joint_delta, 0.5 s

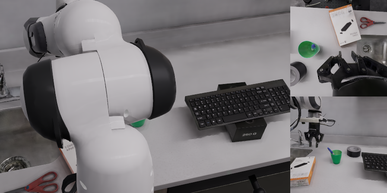R joints -22 10 23 -114 -1 109 1, 514 10 111, -27 5 -96, 1 100 5, 41. Camera -194 11 874, 66 -19 -72, -27 -96 1

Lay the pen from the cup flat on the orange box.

R487676441766520233624501
